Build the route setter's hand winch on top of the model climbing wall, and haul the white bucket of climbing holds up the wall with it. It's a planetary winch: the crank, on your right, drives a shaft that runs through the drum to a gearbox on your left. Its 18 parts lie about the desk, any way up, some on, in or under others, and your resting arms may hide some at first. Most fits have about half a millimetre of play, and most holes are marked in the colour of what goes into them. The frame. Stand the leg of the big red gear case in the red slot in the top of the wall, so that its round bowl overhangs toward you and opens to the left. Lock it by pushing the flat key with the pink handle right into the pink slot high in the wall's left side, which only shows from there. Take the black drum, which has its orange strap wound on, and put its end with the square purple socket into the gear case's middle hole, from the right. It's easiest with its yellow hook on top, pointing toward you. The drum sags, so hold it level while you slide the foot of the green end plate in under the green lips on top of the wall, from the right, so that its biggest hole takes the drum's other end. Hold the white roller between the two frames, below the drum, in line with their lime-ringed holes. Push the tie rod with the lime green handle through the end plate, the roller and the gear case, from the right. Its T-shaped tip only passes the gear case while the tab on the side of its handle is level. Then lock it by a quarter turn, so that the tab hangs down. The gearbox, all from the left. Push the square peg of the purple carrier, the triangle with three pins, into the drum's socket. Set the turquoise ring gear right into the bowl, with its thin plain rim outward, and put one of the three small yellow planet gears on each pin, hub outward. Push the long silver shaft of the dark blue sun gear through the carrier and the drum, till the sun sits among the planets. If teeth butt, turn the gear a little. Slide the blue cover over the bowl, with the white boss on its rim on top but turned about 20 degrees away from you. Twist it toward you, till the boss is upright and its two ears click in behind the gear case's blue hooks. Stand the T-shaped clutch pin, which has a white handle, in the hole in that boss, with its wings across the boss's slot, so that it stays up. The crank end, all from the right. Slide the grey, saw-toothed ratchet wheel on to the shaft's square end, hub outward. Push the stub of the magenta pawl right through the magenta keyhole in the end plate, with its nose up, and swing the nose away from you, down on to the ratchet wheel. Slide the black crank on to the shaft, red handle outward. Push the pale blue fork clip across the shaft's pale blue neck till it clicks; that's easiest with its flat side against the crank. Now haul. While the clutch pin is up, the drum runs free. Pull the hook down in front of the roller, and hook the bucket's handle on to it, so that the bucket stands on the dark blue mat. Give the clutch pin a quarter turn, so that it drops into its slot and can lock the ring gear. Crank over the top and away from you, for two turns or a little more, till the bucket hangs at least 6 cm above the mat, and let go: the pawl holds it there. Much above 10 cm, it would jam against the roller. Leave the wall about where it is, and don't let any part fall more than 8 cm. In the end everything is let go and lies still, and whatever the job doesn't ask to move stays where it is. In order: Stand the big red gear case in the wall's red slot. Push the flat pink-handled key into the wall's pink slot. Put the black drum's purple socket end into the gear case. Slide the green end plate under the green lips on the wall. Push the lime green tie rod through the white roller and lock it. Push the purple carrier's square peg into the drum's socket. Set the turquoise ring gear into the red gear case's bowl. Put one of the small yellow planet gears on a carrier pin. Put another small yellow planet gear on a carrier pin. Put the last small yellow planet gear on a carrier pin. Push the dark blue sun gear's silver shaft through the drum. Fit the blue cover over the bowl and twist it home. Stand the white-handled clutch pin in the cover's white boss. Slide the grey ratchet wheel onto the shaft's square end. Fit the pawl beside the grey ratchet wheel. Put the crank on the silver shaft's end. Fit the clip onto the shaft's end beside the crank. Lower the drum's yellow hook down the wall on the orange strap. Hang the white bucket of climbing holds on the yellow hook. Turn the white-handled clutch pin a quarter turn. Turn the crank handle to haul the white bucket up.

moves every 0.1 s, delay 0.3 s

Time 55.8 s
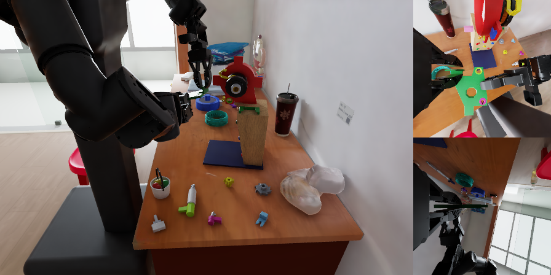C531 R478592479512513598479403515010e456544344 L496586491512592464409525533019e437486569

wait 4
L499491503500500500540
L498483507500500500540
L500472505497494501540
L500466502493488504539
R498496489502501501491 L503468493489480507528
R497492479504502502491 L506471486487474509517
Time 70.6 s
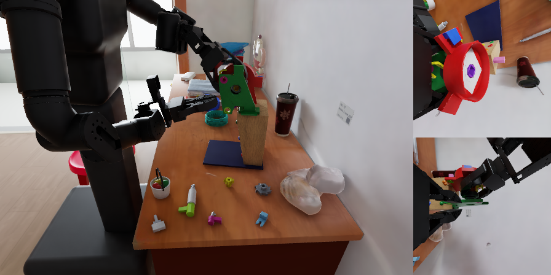C531 R506577435597476496496501400016e427564359 L526571444564566460568427489070e462533539

hold
R508502481499487502484
R515504463497473504484
R523501456495469503490
R524497466496469503500e530450444
R525497475497469503500e530455461
R525500482496469503500
R525500491495470503500
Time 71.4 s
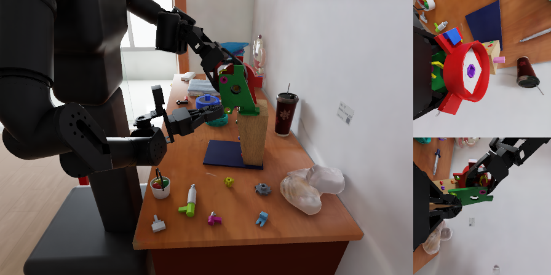C531 R512580423593484534534499406000e431552339 L526571444564566460568427489070e462533539

R525500497495470502500
R525498508496469502500
R525499515496469503500
R524498521496473502500
R523499522497477502500
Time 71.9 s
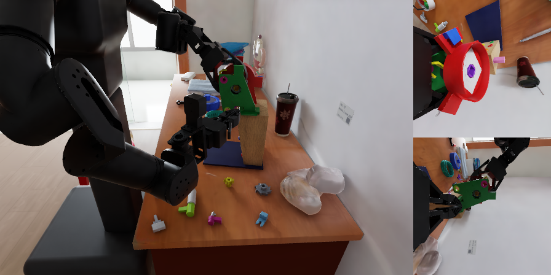C531 R523581420559494581581500441000e444537329 L526571444564566460568427489070e462533539

R518499519498483502500
R515497513498488500500
R509499505498494500500
R507498501
R503499498
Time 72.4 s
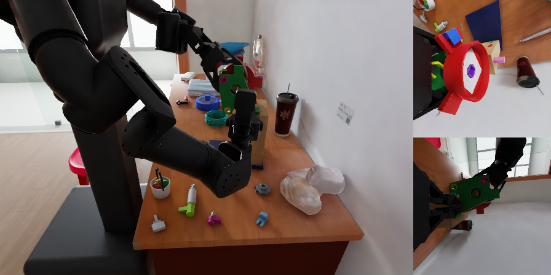C531 R531582431518501598598503482000e459537339 L526571444564566460568427489070e462533539

R502498498
R502498499
R502498499
hold
hold
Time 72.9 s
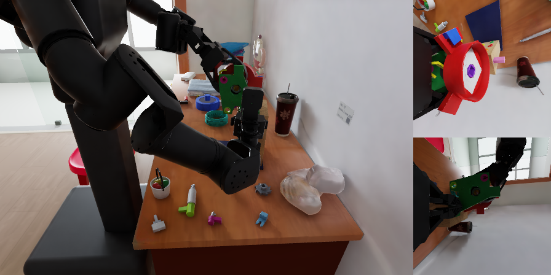C531 R532582431515502599599503485000e461537342 L526571444564566460568427489070e462533539

hold
R501500504
R501500508
R501500511
R501500510
R501500510
R501500511
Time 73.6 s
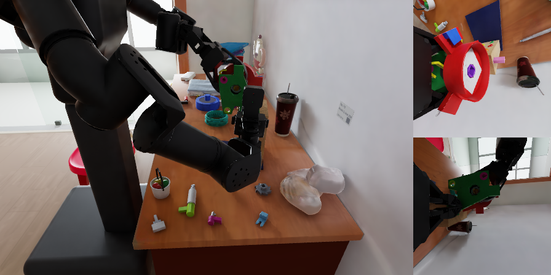C531 R533581433515502599599503485000e462537342 L526571444564566460568427489070e462533539

R500500507
R499501503
R499501503
R499501503
R499501503
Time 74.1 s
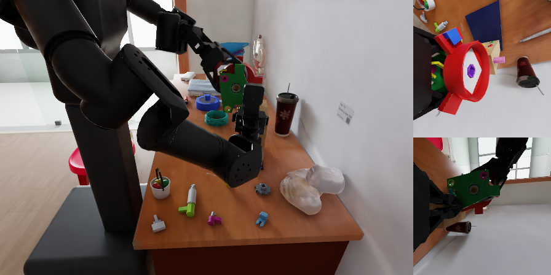C531 R534581436515502599599503485000e463537344 L526571444564566460568427489070e462533539

R499501503
R499501502
R499500502
R499500503
R499500503
R499500502
R499500502
R499500502
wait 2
L500500500500500500516
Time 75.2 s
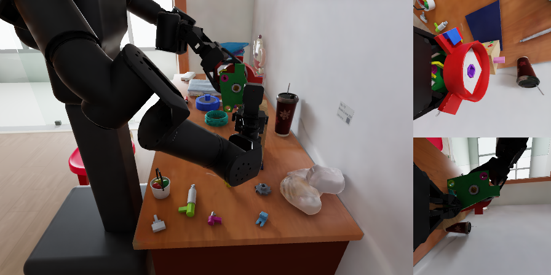C531 R533581437515502599599503485000e463538344 L526571444564566460568427489070e462533539

L500500500500500500516
L500500500500500500514
L500500500500500500508
hold
hold
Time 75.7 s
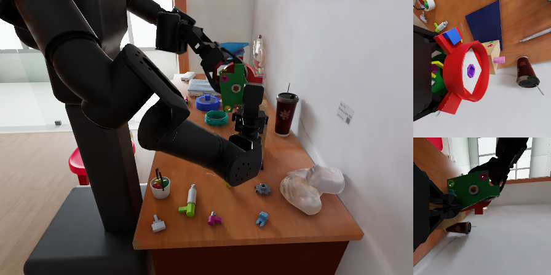C531 R533581437515502599599503485000e463538344 L526571444564566460568427489080e462533539

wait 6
R500500502
R501500505
R501500504
R500500504
R500499504
R500499504
R500499504
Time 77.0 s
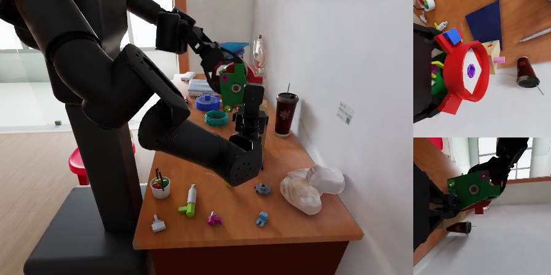C531 R534581437515502599599503485000e463537344 L526571444564566460568427489085e462533540

R500499504
R500499504
R500499504
R500500504
R500499504
R499499504
R499499504
R499499504
R498499494 L491497503
R496499485 L483493505
R490505470498500499500 L471488510502503497500
R484510462495500499500 L463484514504506494500
R474520455490500498500 L455481520510511488500
R467526453487499497500 L451478524514515482500
R463530452485499498500 L457486527517517480500e489463529
R463530454484499498500 L464493530519518479500e467473539
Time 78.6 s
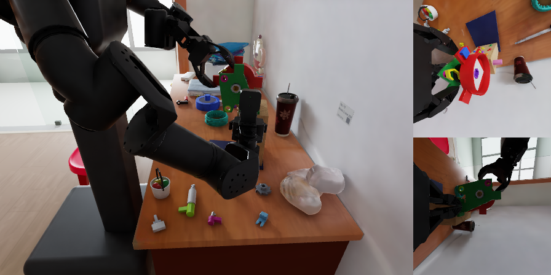C531 R529584424515508599599500485000e459534337 L514564449568562460561422483085e460528545

R462530455484499498500 L471505534522519477500e446471549
R462530455484499497500 L479512536522519477500e431468550
R462530455484499497500 L492518536520516479500
R462530455484499498500 L501517534518515479500
R462530455484499498500 L506521534518515478500
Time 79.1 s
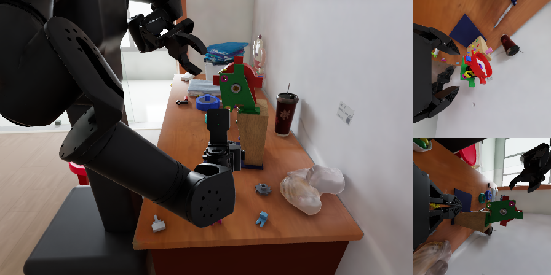C531 R509602397514538591599489489000e446524322 L496558463576543451510418443085e444511563

R463531455484500497500 L510522534518516478500
R466528459485500498500 L512524534518516478500
R468525463487499499500 L514522534517515477500
R477517474491499499500 L511524532518516478500
R483513481493500499500 L509525531518516479500
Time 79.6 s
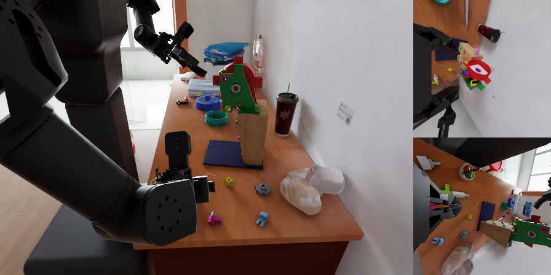C531 R493616375516560578598481495000e437516315 L498566476574529439463442427085e417504573

R492506492497500499500 L506521529516514481500
R496502498 L503518525514514483500
L501513518510510488500
L501510513508507491500
L500505507504503496500
